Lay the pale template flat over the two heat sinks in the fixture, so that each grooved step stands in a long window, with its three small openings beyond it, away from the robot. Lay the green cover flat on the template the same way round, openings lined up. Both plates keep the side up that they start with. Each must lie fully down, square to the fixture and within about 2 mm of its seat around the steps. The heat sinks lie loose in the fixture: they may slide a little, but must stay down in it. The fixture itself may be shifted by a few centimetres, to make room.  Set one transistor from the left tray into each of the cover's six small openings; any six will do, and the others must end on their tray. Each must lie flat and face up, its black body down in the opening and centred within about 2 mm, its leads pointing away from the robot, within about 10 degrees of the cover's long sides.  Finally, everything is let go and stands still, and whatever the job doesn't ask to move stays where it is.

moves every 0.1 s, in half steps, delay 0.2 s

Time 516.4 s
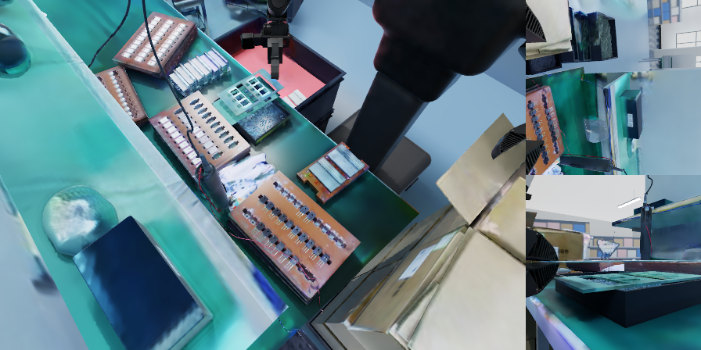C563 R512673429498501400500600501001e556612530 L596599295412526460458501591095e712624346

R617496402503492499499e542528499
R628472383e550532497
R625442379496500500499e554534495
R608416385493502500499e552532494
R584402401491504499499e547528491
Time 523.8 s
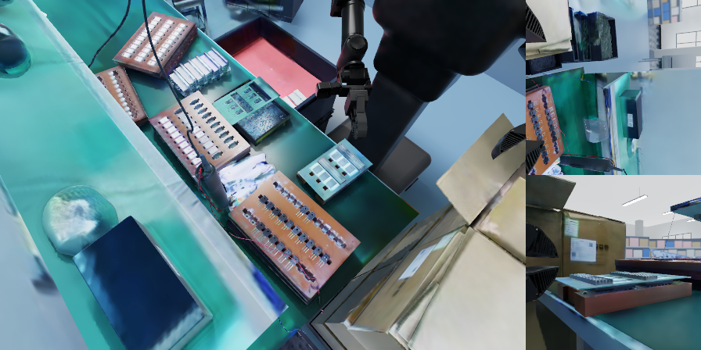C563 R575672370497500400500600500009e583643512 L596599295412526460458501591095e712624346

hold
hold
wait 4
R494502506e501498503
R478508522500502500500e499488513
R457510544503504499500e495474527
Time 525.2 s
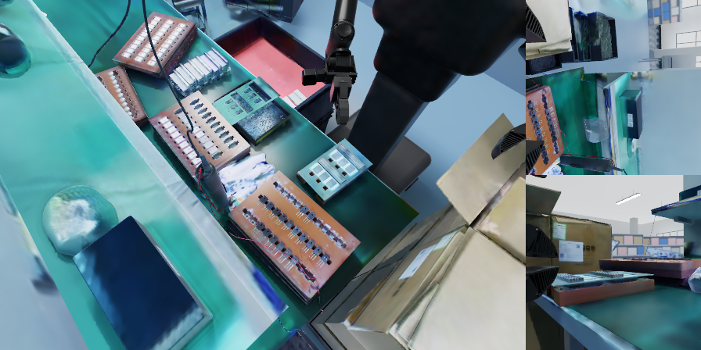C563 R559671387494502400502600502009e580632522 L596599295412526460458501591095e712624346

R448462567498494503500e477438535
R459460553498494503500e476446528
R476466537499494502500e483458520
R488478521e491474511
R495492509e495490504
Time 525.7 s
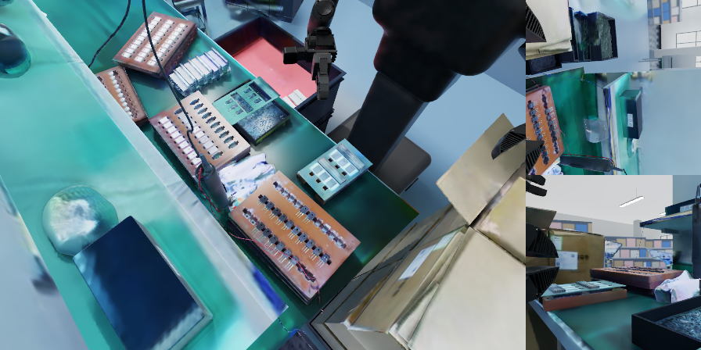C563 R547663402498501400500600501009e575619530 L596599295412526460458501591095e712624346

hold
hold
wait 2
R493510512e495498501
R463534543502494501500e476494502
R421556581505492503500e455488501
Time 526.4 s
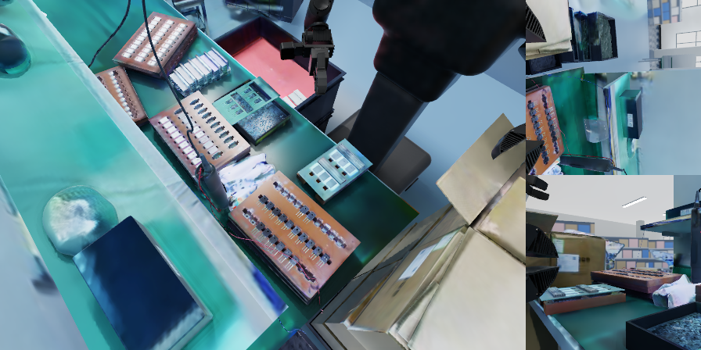C563 R546662403499500400500600500009e572616532 L596599295412526460458501591095e712624346

R376550608505496503500e442482500
R356524617e440478499
R363498602499506502500e448480497
R402488567499506502500e467488497
R457496530e487496499
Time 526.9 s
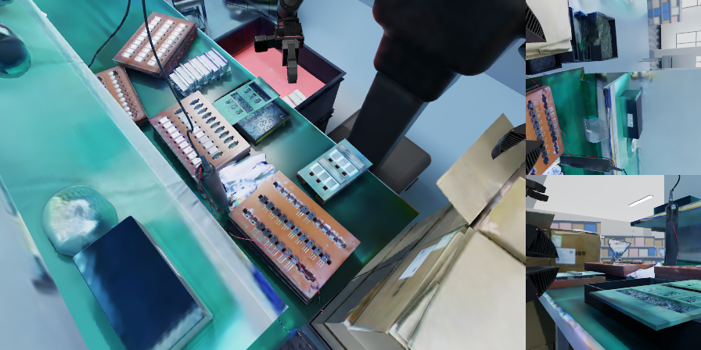C563 R520668428502500400500600500009e563612532 L596599295412526460458501591095e712624346

R487498506
hold
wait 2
R498512499
R498524499
R498530499
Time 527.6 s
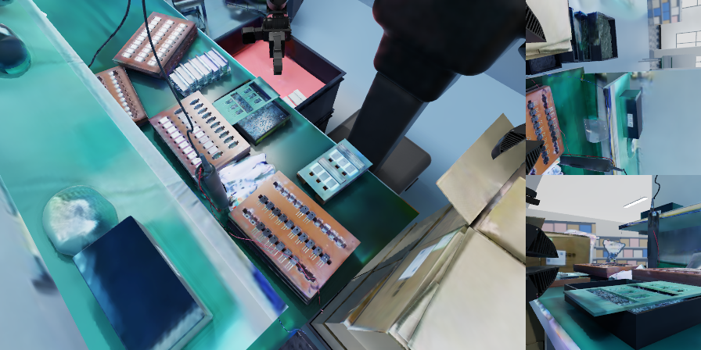C563 R514668431501500400500600500009e559612531 L596599295412526460458501591095e712624346

R498530499
R498530499
R498530499
R498524499
R495518497
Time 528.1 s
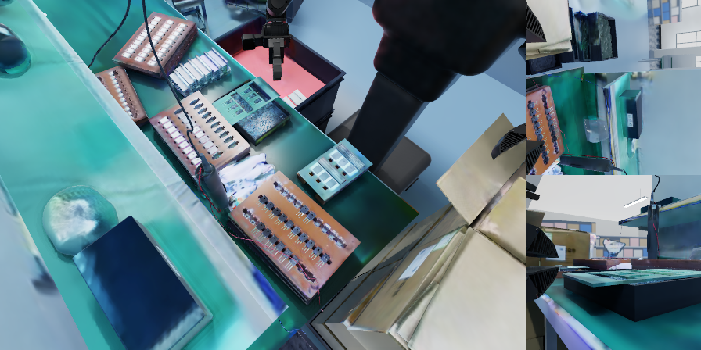C563 R514676431501501400500600501009e557615529 L596599295412526460458501591095e712624346

R494516494
R489512491
R486508489
R484502488
R486502489
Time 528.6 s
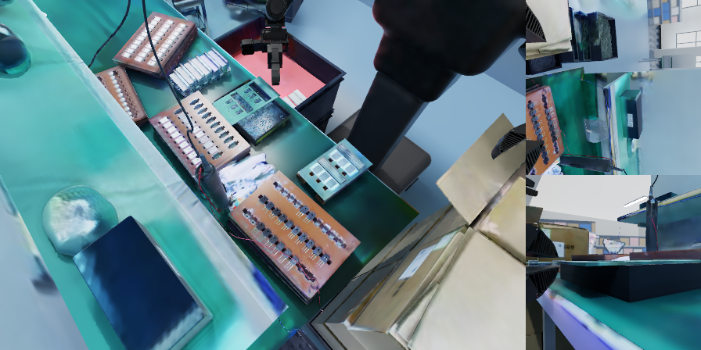C563 R512679429501500400500600500009e555618527 L596599295412526460458501591095e712624346

R489502491
R492502493
R498502496500500500490
R499502497500500500490
R500502500500500500494
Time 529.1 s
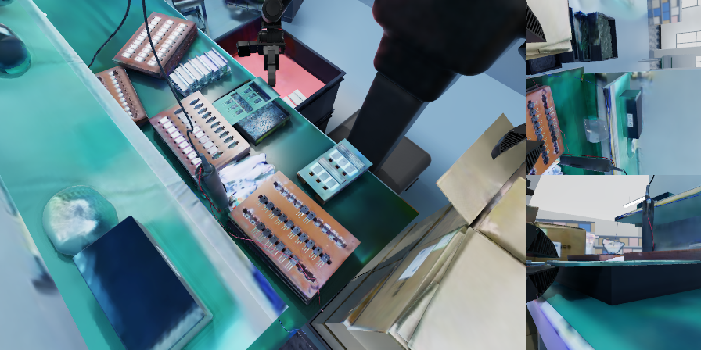C563 R509679427501500400500600500006e553619526 L596599295412526460458501591095e712624346

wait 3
R500496500
R500492500
R500480500
R501470498
R501468498
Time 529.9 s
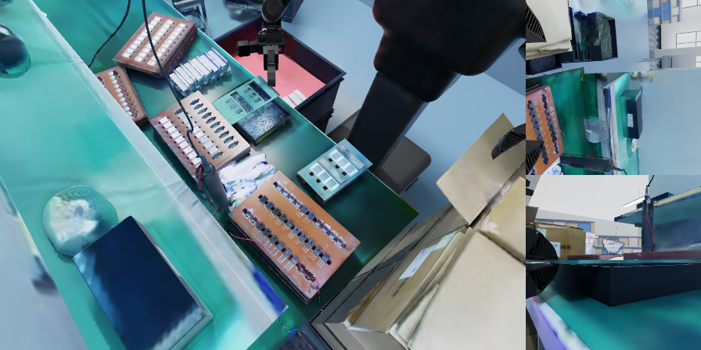C563 R509677428501500400500600500003e553618526 L596599295412526460458501591095e712624346

R503468499
R502480501
R500492500
hold
hold
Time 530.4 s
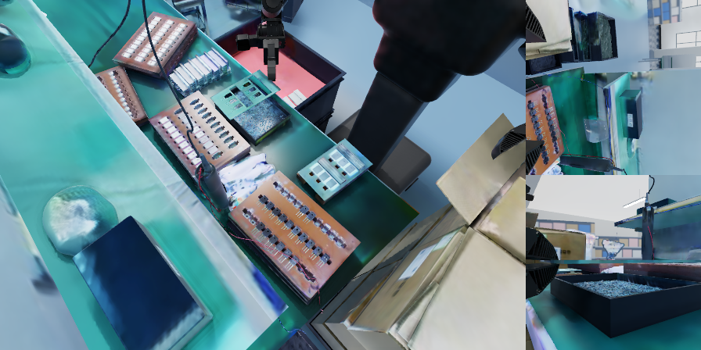C563 R509672428501500400500600500003e555615528 L596599295412526460458501591095e712624346

R511500493e504500500
R537506478503498499498e514504504
R573512455504494500498e526508504
R603510436503492499498e536512505
R623496422501494498498e545512506
R630476414500496500498e551510507
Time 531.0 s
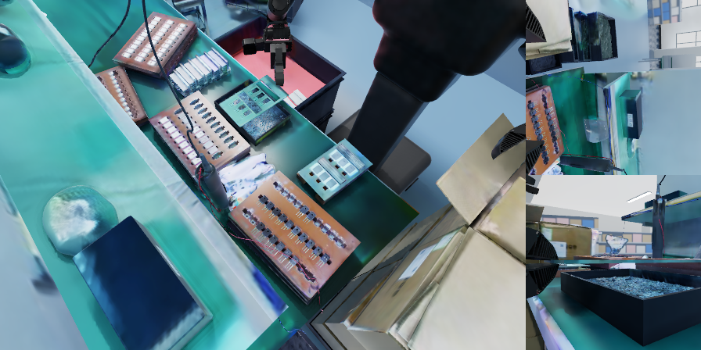C563 R521674420504504400499600504003e559616529 L596599295412526460458501591095e712624346

R626452414e554510507
R609432418494502499498e554508504
R590418428492506498498e550506502
R568418440492506498498e546504502
R546428458494506499498e535502500
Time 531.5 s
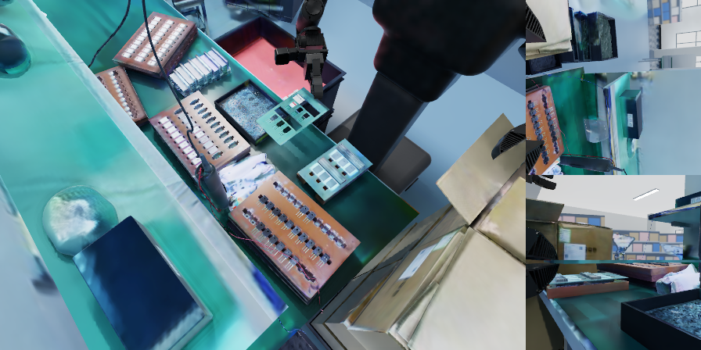C563 R549664399504503400499600503003e570619530 L596599295412526460458501591095e712624346

R524452475497506498498e522500502
R511478490e509498501
R503494499
hold
hold
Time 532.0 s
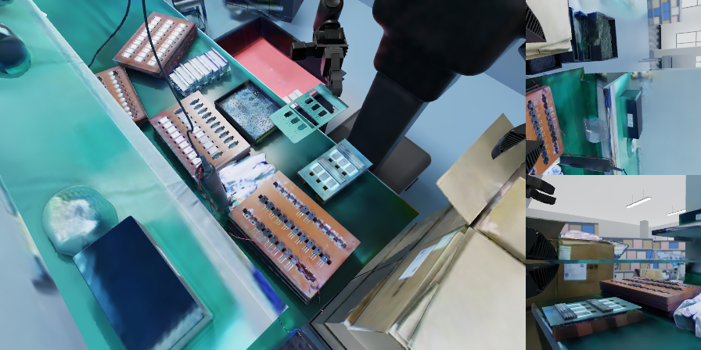C563 R555654394501501400500600501003e576620530 L596599295412526460458501591095e712624346

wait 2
R498506496e502508497
R499526486500504500498e513528487
R505552468503508499498e524552472
R518568450504510498498e530570457
R536568428502506497498e530582441
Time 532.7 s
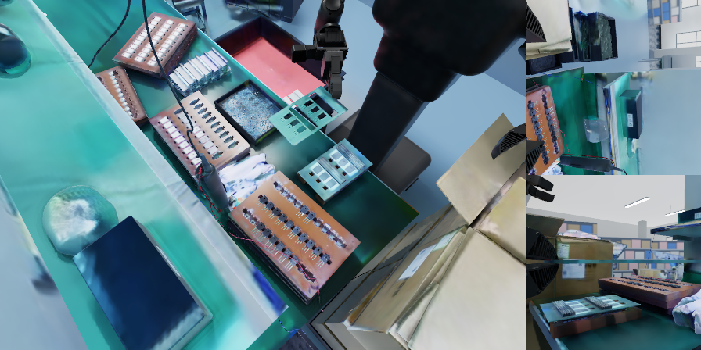C563 R555659391498502400499600502003e578625526 L596599295412526460458501591095e712624346

R559560409e529588429
R575544398497496498498e521584422
R585528400494492499498e513572424
R575514417496492500498e506554436
R553504446497494501498e504532458
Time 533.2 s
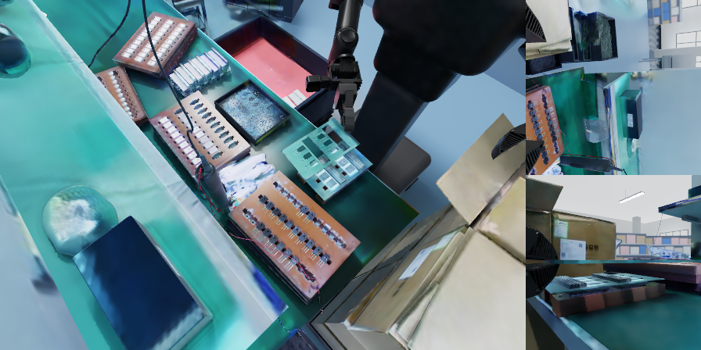C563 R570672369497501400500600501003e584642513 L596599295412526460458501591095e712624346

R523500477e501514482
R504502493
hold
hold
hold
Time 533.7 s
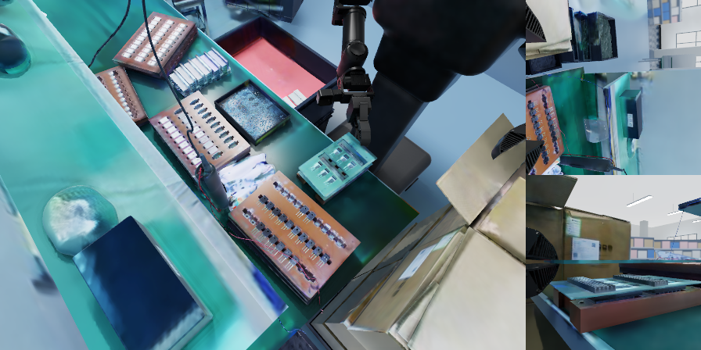C563 R576673363500500400499600500003e585648506 L596599295412526460458501591095e712624346

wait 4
R502504501
R503510502
R502510504
R502510504
R501510503
R502506501
R502504501
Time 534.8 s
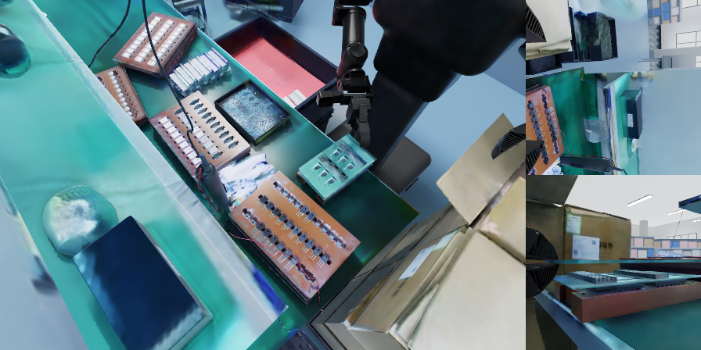C563 R576675363500500400500600500003e585648506 L596599295412526460458501591095e712624346

R500506500
R500508500
R500506500
R502506501
R500504500
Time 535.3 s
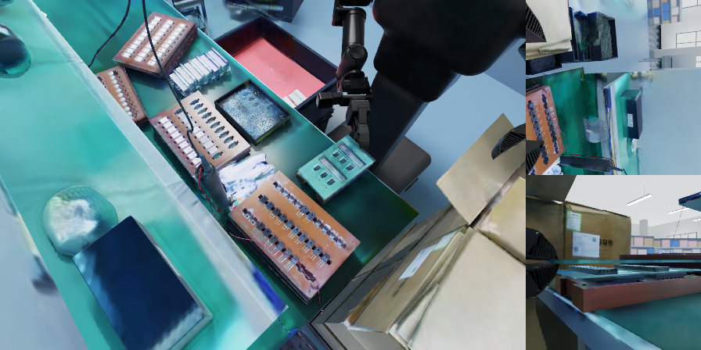C563 R577677363500500400500600500003e585648505 L596599295412526460458501591095e712624346

R500504500
R500506500
R500508500
R500504500
R500504500
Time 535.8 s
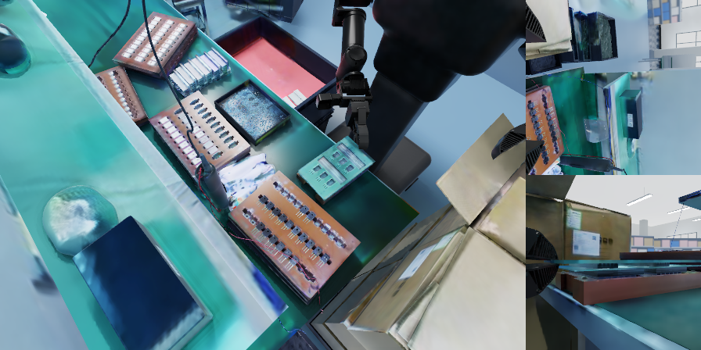C563 R577679363500500400500600500003e585649505 L596599295412526460458501591095e712624346

R500506500
R500506500
R502504501
hold
hold
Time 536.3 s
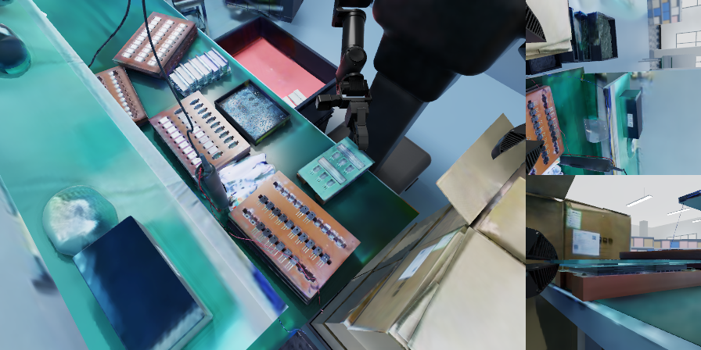C563 R577679363500500400499600500003e585649505 L596599295412526460458501591095e712624346

hold
hold
R500502500500498500514
R500500500500498500508
R500500500500500500506
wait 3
R497498512
R496498523
R493502531
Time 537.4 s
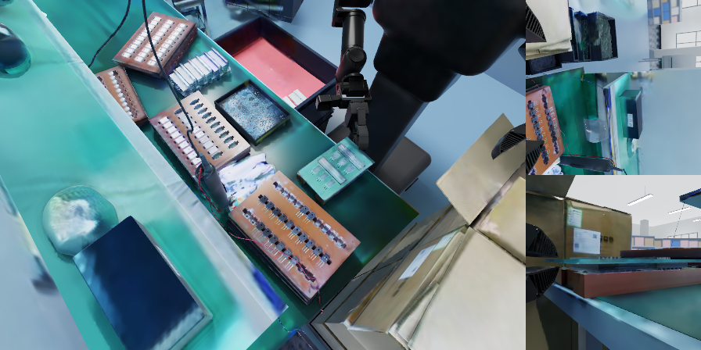C563 R577679364500500400500600500009e584648506 L596599295412526460458501591095e712624346

R493500531
R493500531
R494500529
R494502522
R495500516
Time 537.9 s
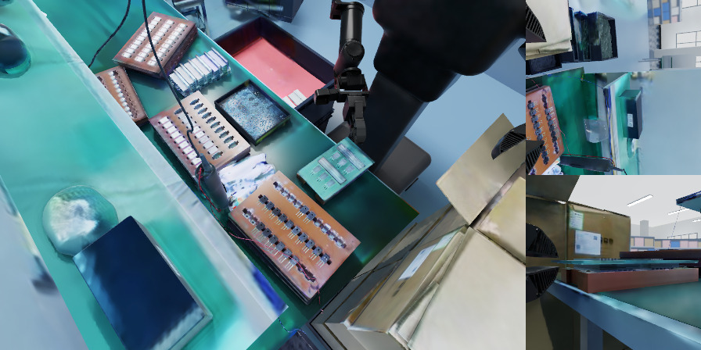C563 R575679371500500400500600500009e583645510 L596599295412526460458501591095e712624346

R496496514
R498490511
R498486508
R498478503
R497474501
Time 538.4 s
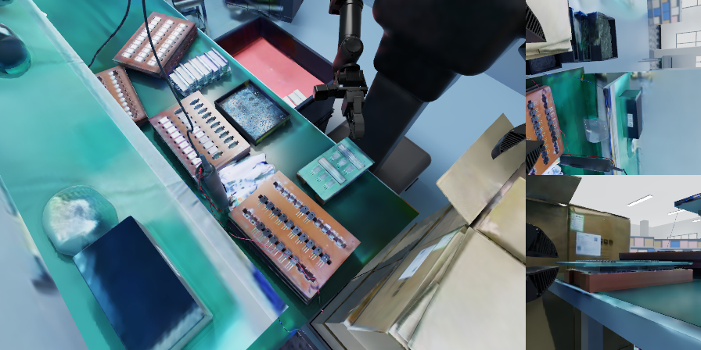C563 R575678374500500400500600500009e582642513 L596599295412526460458501591095e712624346

R497470501
R499470502
R499470502
R499470502
R499478502
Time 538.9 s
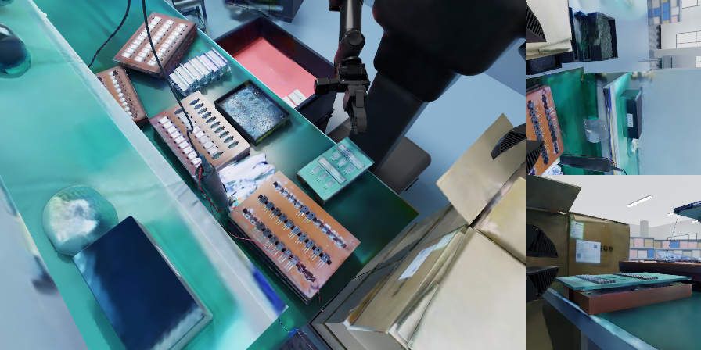C563 R575671374500500400500600500009e582640515 L596599295412526460458501591095e712624346

R500490500
hold
hold
hold
L498500499e501496498
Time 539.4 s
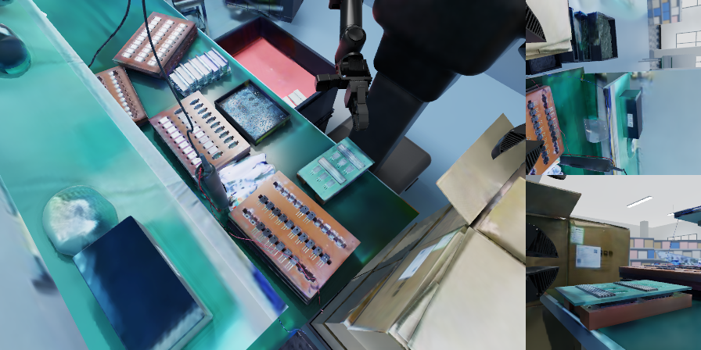C563 R575668374500500400500600500009e582639516 L596599295412526460458501591095e712623345

L496500495503500499500e502488489
L490502489505502496500e503474476
L484504484507502492500e503458464
L477506480511500490500e502446454
L470510475513500489500e497436447
L462514470514502488500e488428442
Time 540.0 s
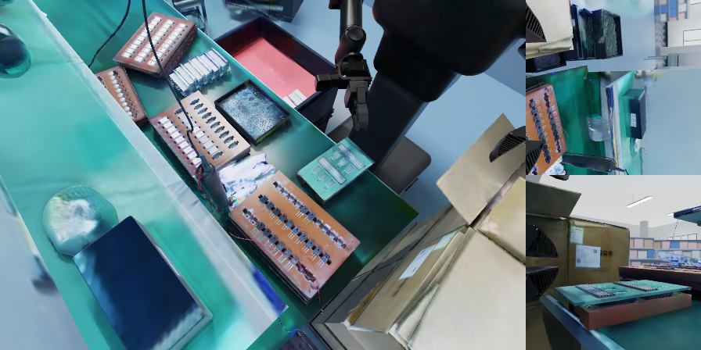C563 R575668374500500400500600500009e582639516 L593599293413532462459498591095e711615339

L456520469518500485500e478420436
L447526468519498483500e465416430
L437534469519496479500e451414426
L428544473520496477500e433414425
L421554476522496476500e417420428
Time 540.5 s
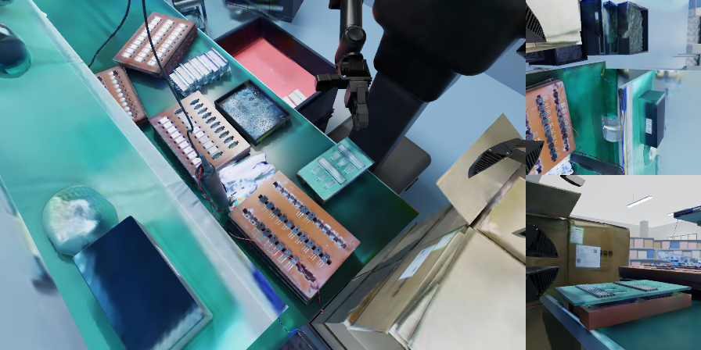C563 R575668374500500400500600500009e582639516 L580604285419548467458490590095e704596323

L418566481521492473500e403428433
L413572490520490470500e388436438
L411582501520490470500e376448447
L411592510518490469500e368462456
L415600522517490468500e362476467
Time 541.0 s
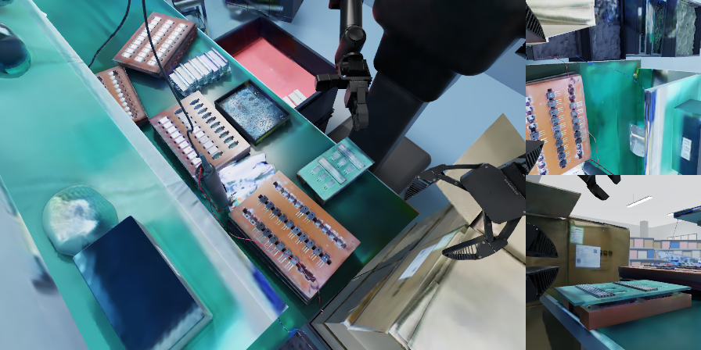C563 R575668374500500400500600500009e582639516 L559619283435571473449485585095e679579308

L420602534515490467500e361488480
L426604542512490468500e361498492
L434602552511490469500e366508502
L444598560510490471500e377516511
L452592562507492472500e387522519
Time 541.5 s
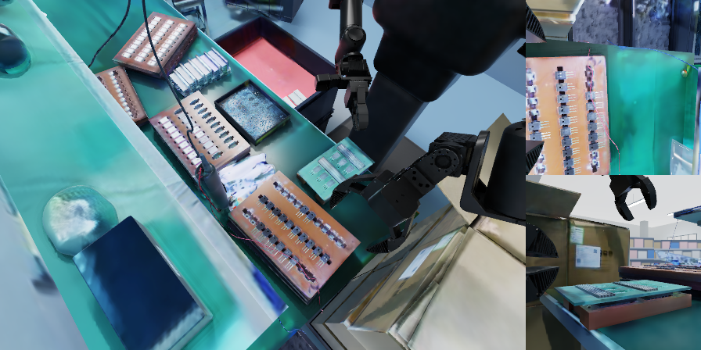C563 R575668374500500400500600500009e582639516 L539643292459589479438490578095e646575303

L459584564505494475500e397526525
L468574562506494478500e412526527
L476562556504494481500e428526527
L482548545502496485500e444522525
L488536535502498489500e459516518
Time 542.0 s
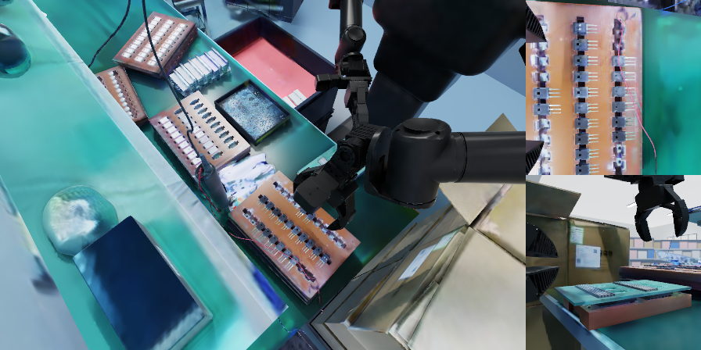C563 R575668374500500400500600500009e582639516 L529662308480596482432499574095e622580307

L493522519501498494500e477510512
L499510506e490504506
hold
hold
hold
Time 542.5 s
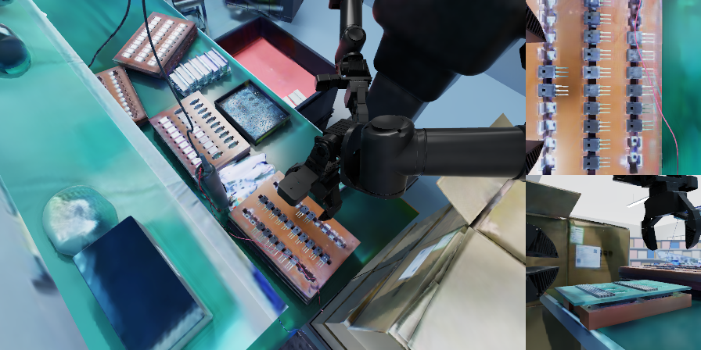C563 R575668374500500400500600500009e582639516 L528667313485597483432502573095e615583310

hold
L502504501500500500460
L503508502500500500460
L507512504500500500460
L507514504502500501460
L505514503502500501460e508522495
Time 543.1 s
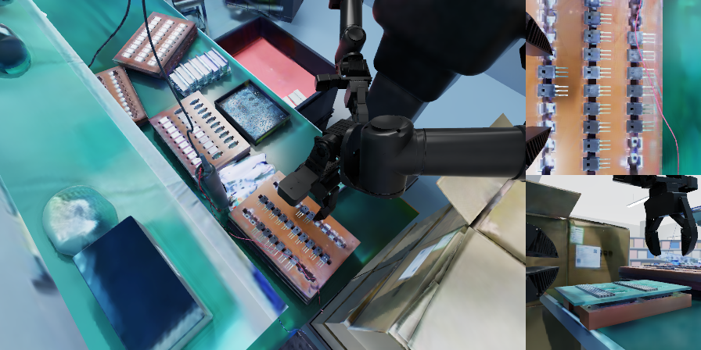C563 R575668374500500400500600500009e582639516 L528668313485597483431502573059e615583310

L503512502500500500470e505524496
L504508505501500498483
L502504504501500498494
hold
hold
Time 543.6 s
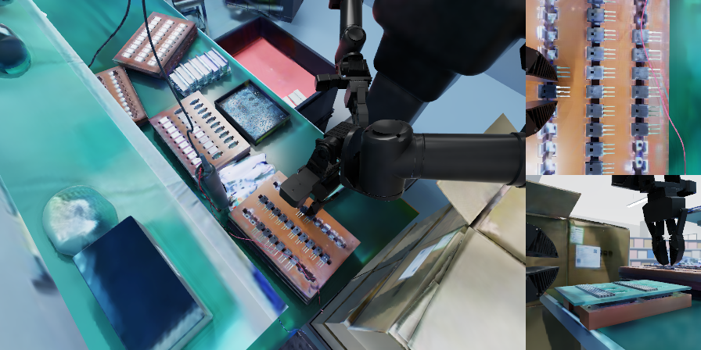C563 R575668374500500400500600500009e582639516 L529670313485597483431502573020e616586310

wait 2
L500504500500502500500
L502508501
L501508503
L501510503502502501500
L499508502
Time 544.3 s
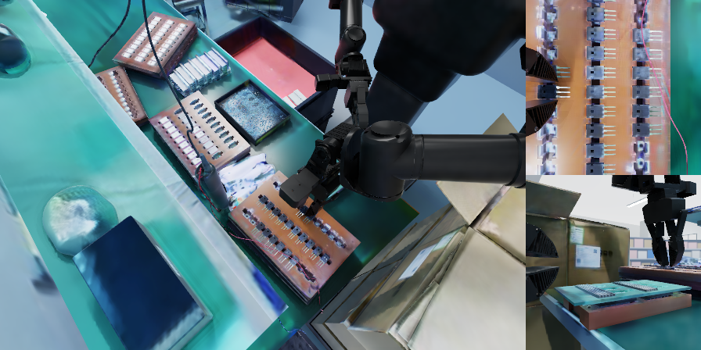C563 R575668374500500400500600500009e582639516 L529671314485597483432502573020e616586310

L501506498
L501504498500500500489
L501502498500500500489e504512498
L501502498500500500492e504510498
L501502498500500500494
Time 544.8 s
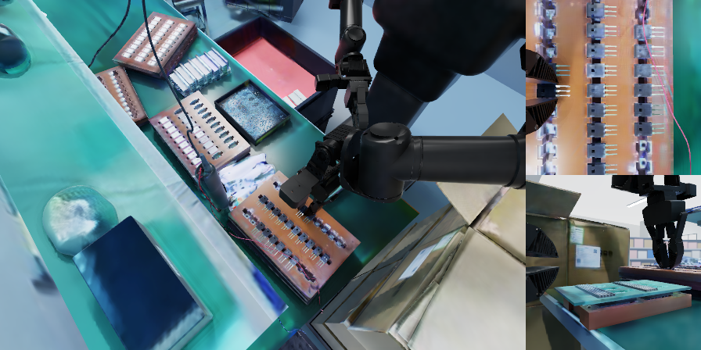C563 R575668374500500400500600500009e582639516 L529672314485597483433502574015e616587310

L501502498500500500494
L501502498500500500494
hold
hold
hold
hold
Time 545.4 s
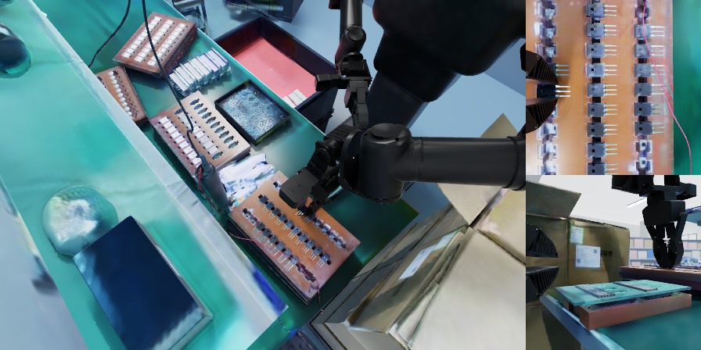C563 R575668374500500400500600500009e582639516 L529672314484597484433502574015e616588309

L501500498
L501498498
L501494498
L501490498
L501482503
L501476505
L503478518
L508482530
L515488553502506501490
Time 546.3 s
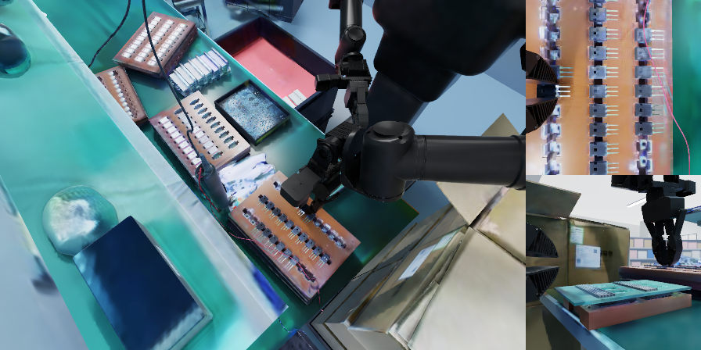C563 R575668374500500400500600500009e582639516 L530670315485597483432502573015e617587309

L521492566502508501490
L518494555500508500490
L517500557500506500490
L520504563502506501490
L522504564503508499490
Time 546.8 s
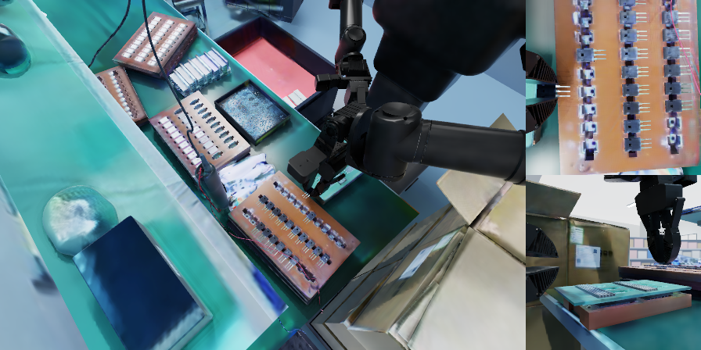C563 R575668374500500400500600500009e582639516 L534669327484597484435502576015e620587308

L520504556503506499490
L518506552502506501490
L518506548
L511502525
L507504520
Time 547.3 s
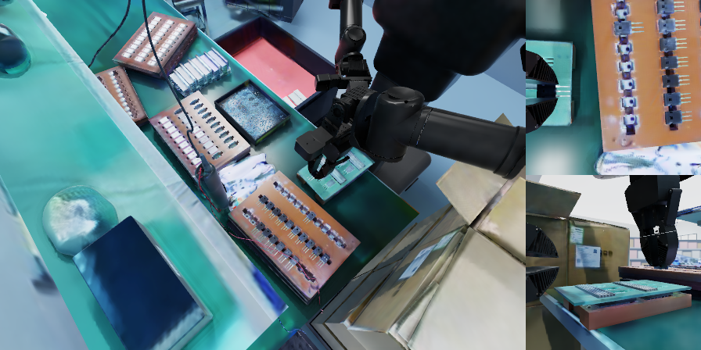C563 R575668374500500400500600500009e582639516 L539671341483598487439500579015e620589308

L507508520500502500490
L510510527e491490504
L506504517501504498490e491486504
L502502513
L499506509
